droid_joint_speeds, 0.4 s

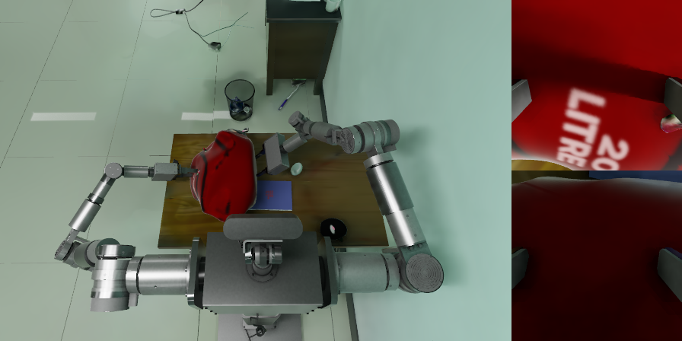R joints 12 105 99 55 -132 -48 -113, 508 4 162, -4 65 -76, -100 -9 -2, 80. L joints -101 -48 109 -109 -101 61 -10, 463 280 187, 16 -91 -37, -25 -40 88, 80. Camera -155 16 1344, 48 0 -88, -1 -100 0

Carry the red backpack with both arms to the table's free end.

[-0.40, 0.14, 0.10, -0.35, 0.08, 0.15, -0.01, 0.00, 0.03, -0.05, -0.25, 0.53, -0.21, 0.42, 0.53, 0.00]
